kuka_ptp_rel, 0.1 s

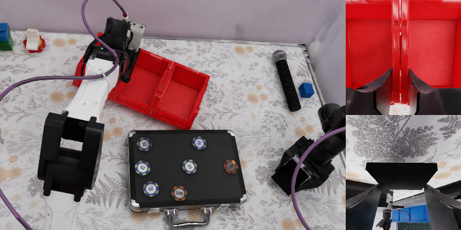R joints -13 104 66 -63 -9 44, 247 -310 50, -15 19 -97, -84 -54 2, 67. L joints -15 139 121 -32 7 8, 577 135 72, 59 -28 -76, -43 -90 0, 22. Camera 0 198 868, 47 -21 -86, -11 -98 18

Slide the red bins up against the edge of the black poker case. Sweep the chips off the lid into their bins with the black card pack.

R: PTP_REL {A1 1.60, A2 -2.83, A3 0.41, A4 -0.88, A5 2.44, A6 1.73}
R: GRIP(25.6)
L: PTP_REL {A1 -0.79, A2 0.61, A3 1.32, A4 -1.18, A5 -1.64, A6 -2.20}
L: GRIP(0.0)
